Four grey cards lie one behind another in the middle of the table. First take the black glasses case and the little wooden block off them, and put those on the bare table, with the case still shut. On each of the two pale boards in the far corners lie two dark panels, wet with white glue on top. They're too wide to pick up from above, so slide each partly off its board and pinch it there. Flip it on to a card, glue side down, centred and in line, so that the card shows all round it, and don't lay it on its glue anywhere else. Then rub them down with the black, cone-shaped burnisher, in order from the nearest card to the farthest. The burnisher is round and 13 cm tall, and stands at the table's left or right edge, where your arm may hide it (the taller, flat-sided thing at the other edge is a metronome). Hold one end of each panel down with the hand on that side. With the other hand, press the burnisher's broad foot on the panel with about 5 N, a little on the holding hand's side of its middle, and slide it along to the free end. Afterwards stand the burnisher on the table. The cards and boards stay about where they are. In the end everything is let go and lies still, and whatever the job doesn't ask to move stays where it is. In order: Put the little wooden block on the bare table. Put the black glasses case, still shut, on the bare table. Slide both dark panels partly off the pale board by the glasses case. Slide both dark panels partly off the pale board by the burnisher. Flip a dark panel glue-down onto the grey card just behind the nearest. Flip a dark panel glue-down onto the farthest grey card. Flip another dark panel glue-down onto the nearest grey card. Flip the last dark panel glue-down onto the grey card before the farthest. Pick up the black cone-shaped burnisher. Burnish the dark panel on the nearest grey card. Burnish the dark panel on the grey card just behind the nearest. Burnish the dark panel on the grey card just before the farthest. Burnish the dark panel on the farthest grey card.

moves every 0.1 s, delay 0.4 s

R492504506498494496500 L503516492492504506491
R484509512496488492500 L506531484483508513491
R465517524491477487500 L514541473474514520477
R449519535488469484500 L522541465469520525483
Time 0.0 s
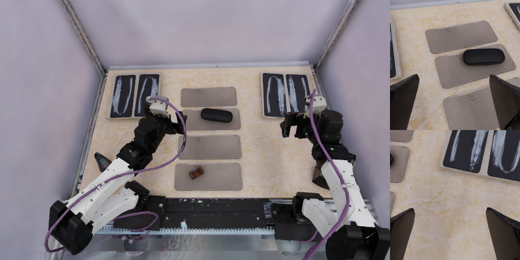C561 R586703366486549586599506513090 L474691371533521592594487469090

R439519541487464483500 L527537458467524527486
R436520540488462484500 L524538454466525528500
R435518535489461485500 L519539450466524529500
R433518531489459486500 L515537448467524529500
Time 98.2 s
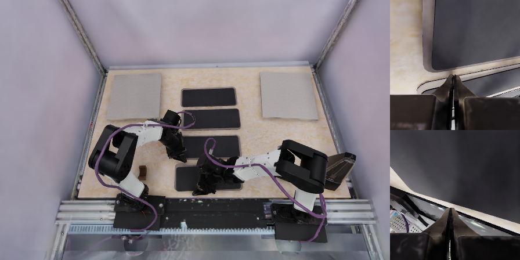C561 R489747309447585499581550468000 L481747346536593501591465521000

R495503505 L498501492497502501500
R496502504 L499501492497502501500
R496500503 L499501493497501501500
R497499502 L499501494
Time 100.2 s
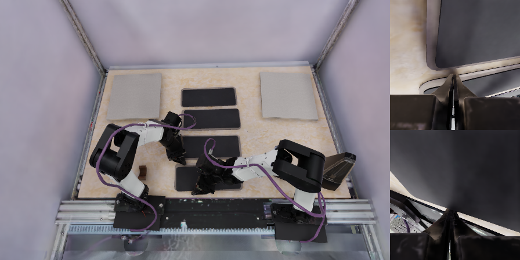C561 R488748310446584501580551467000 L480748344534594497592467521000

R502500509 L496505502501500503500
R503500508 L496505502501500503500
R504501507 L496505502
R504501506 L496505502
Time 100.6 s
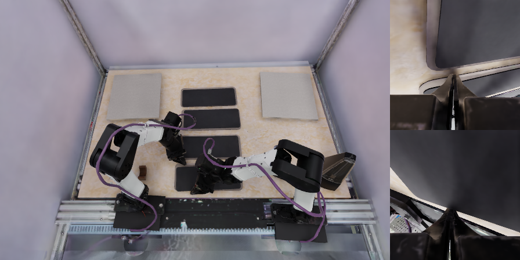C561 R487747311446584501579551468000 L480748344534594497592467521000

R504501505 L497504502
R505502505 L498503502501500501500
R504502504 L499502502
R504502503 L500501503501500500500
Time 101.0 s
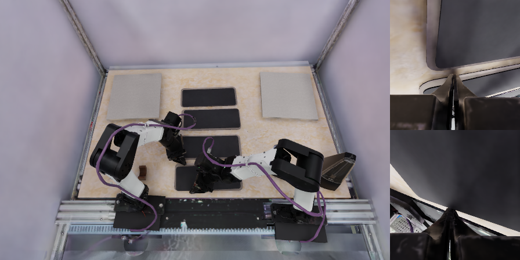C561 R486747311446584501579552467000 L480748344534594497592467521000

R504502501 L501501502
R503503500 L500501503
R503503500 L500501503
R503503500 L500501503
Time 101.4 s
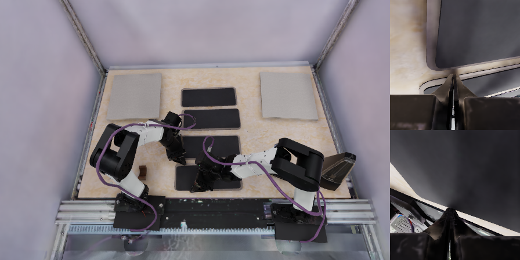C561 R487747313445584500579552468000 L480748344534594497592467521000

R503502500 L500501503
R503502500 L500501503
R503503500 L500501503
R503502500 L500501503
R503502500 L500501503
R503502500 L499501503
R502502500 L499501503
R502502500 L499501503
R502502499 L500501503
R502502500 L500501503
R502502500 L500501503
R501502500 L500501503
L500501503
R501501500 L500501503
L499501503
L499501503
L499501503
L500501503
L500501503
R502502498 L500501503
R502502496 L500501504
R502503495 L501500504
R502504495 L501500505
R502504496 L501500505
R503504497 L500500505
R503505497 L500501504
R503505497 L499502504
R503505497 L498503503502500501500
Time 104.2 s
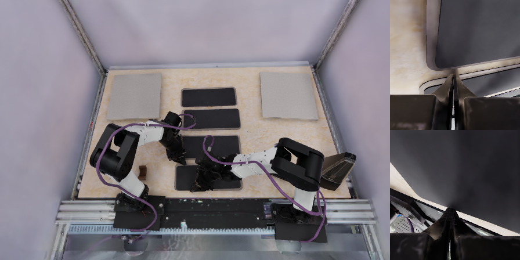C561 R487747313445584500579552468000 L480748344534594497592468521000

R503505497 L496505503502500502500
R503504499 L496505502
R503504500 L496505502
R503504502 L496505502
R503504503 L496505502
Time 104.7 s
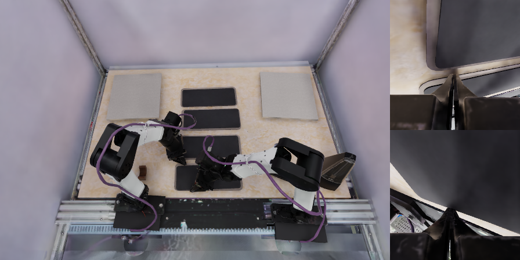C561 R487747313445584500579552468000 L480748344534594496592468521000

R503504503 L496505502
R502504502 L496505502
R502504501 L497505502
R502504502 L496505502
R502504501 L498504502
R502504501 L499503501
R502504501 L500501501501500500500
R502504501 L501500501
R502504501
R502504501
R502504501
R502504501
R502504501
R502504501
R502504501
R502504501
R502504501
R502504501
R502504501
R502504501
R502504501
R502504501 L500501502
R502504501 L498502502
R502504503 L497504503501499502500
R502504504 L496505502
R502504506 L496505502
R501504508 L497505502
R501503508 L497505502
R501503508 L497505502
R501503508 L497505502
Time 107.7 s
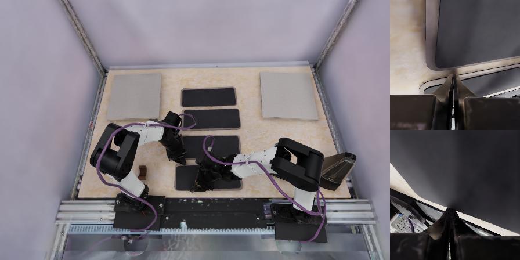C561 R487747313445583500579552468000 L480748344534594496592467520000

R501503508 L497505502
R501503508 L497504502
R501503508 L498503502
R501503508 L500502501501499501500
